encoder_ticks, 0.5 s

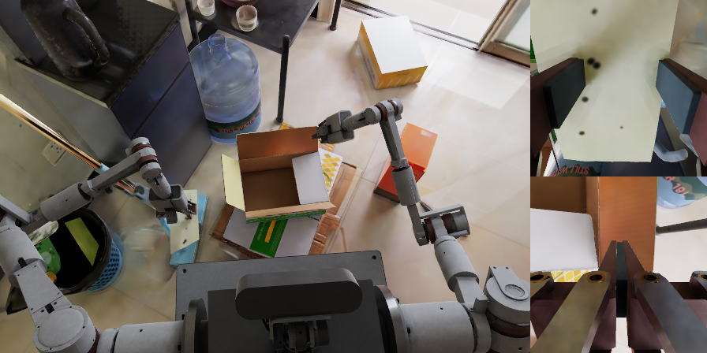R joints 142 -82 -109 -73 35 95 -76, 633 -159 329, 34 33 -88, 93 5 37, 0. L joints -151 -50 -22 113 -72 -100 -68, 376 279 351, -1 -1 -100, -2 100 -1, 50. Camera -31 40 1503, 41 -2 -91, -7 -100 -1
3665,1116,813,1219,2446,3129,1187,0,327,1481,1795,3333,1228,907,1275,50

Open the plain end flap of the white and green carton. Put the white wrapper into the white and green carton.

3665,1116,813,1219,2446,3129,1187,0,342,1293,1740,3095,1298,938,1349,44
